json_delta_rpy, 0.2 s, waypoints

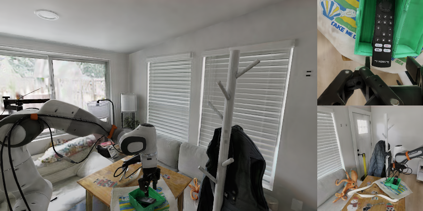R 441 -208 119, 3 -6 -100, 99 11 3, 59. Camera -54 -728 668, 71 69 -15, 70 -71 3

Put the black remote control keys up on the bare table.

{"arm": {"position": {"x": 0.2, "y": -7.7, "z": -2.8}, "rotation": {"roll": 2.2, "pitch": 1.4, "yaw": -3.9}}}
